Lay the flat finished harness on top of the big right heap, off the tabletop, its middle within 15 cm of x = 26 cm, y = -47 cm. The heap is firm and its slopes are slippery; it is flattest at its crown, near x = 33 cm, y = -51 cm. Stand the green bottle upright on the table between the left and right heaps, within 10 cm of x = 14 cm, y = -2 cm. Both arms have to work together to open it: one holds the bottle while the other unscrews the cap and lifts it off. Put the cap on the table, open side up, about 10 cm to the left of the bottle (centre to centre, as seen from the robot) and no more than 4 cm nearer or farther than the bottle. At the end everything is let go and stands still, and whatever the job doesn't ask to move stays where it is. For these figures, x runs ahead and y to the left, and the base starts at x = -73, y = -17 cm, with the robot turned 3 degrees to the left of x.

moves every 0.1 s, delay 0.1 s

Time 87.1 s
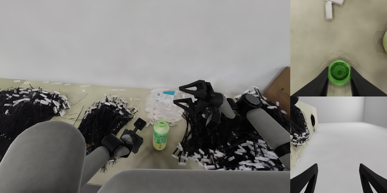C546 R528582332401486504514401501061e603586260 L495666336535580549579503439030e437593248

L499501498
L499501498499500501527
L499501498500500501527
L498500499500500501524
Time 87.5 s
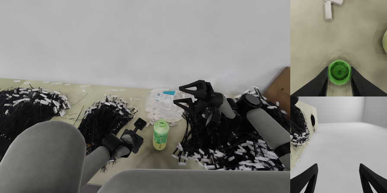C546 R528582332401486504514401501061e603586260 L495666336534581548579503439041e437593248

L499498500501500500505
L500498501
hold
L501498501
L500494501
L500490501
L498479499
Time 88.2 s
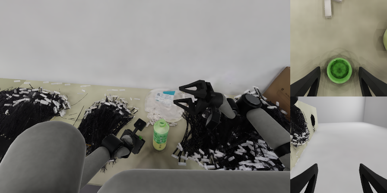C546 R528582332401486504514401501061e603586260 L495666335534581548579503439056e436592248

L494470497
L487463496
L484461493
L487471493
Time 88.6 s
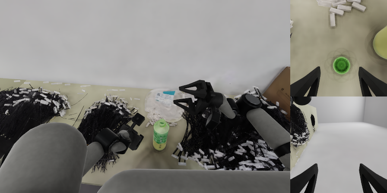C546 R528582332401486504514401501061e603586260 L493653335535580549579503439056e432589246

L491481494
L496493495
L498498497
hold
